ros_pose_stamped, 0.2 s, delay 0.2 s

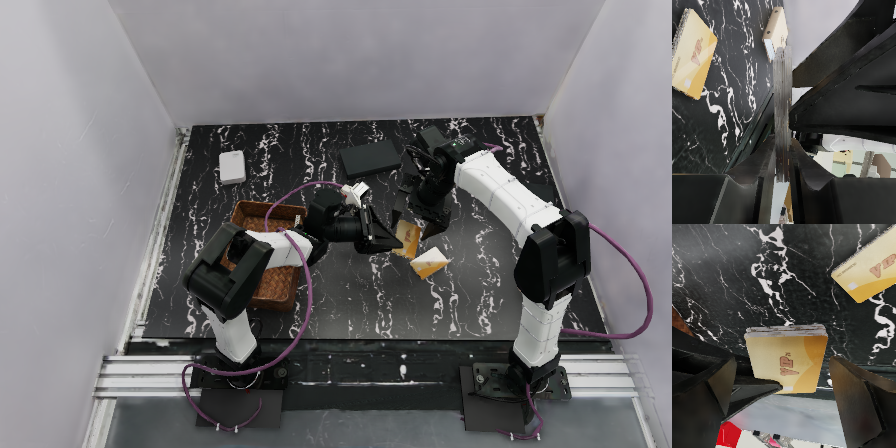R 305 -66 152, 5 24 -97, -24 -94 -25, 72. L 269 -32 140, 18 -95 -25, -7 -26 96, 10. Camera -176 64 966, 51 4 -86, 4 -100 -3
right_pose: {position: {x: 0.3049, y: -0.0660, z: 0.1525}, orientation: {x: -0.984, y: 0.126, z: -0.011, w: 0.124}}
right_gripper: {position: 0.0721}
left_pose: {position: {x: 0.2694, y: -0.0319, z: 0.1395}, orientation: {x: 0.789, y: 0.028, z: 0.093, w: 0.607}}
left_gripper: {position: 0.0099}

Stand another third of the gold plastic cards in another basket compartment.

right_pose: {position: {x: 0.2941, y: -0.1082, z: 0.1652}, orientation: {x: -0.984, y: 0.125, z: -0.010, w: 0.124}}
right_gripper: {position: 0.0724}
left_pose: {position: {x: 0.2746, y: -0.0089, z: 0.1466}, orientation: {x: 0.788, y: 0.028, z: 0.091, w: 0.609}}
left_gripper: {position: 0.0000}
